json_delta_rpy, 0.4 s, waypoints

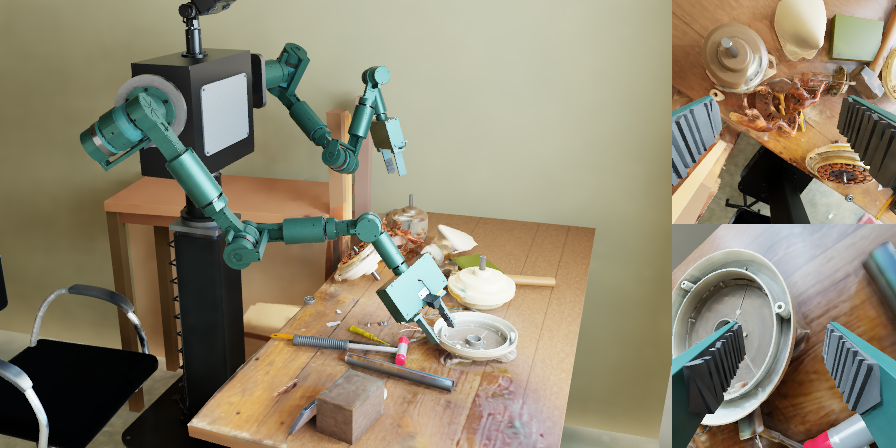R 658 -185 84, 59 1 -80, -43 -84 -33, 54. L 363 474 259, 30 0 -95, 61 -77 19, 80. Camera 943 -1675 890, -32 88 -34, 94 34 0

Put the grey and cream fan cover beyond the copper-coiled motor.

{"right": {"position": {"x": 28.3, "y": -0.6, "z": -38.7}, "rotation": {"roll": -0.5, "pitch": -0.6, "yaw": 0.0}, "grip": 0.66}, "left": {"position": {"x": -0.1, "y": 0.2, "z": 0.0}, "rotation": {"roll": 0.0, "pitch": 0.0, "yaw": 0.1}}}
